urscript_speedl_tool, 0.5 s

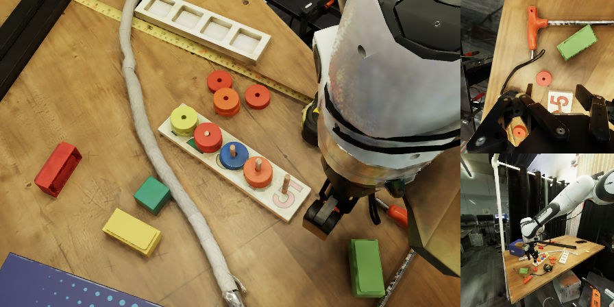R 127 464 189, 12 99 12, -60 17 -79, 66. Camera 546, 0 89 45, 100 0 0

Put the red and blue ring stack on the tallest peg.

speedl(in_tool([0.000, -0.002, 0.001, -0.12, 0.01, 0.00]), a=5)
rq_move(49)
